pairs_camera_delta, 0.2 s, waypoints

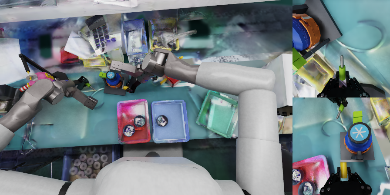R -92 -48 810, -49 30 82, 15 -89 42, 18. L -323 -75 842, 12 -18 98, -59 78 22, 16. Camera 855, -4 -27 -96

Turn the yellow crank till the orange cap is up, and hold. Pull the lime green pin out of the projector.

R: position x=+0 y=+0 z=+0 grip=-18 | L: position x=+4 y=+5 z=+5 rotation rx=-6.6 ry=-3.7 rz=+4.9 grip=-16
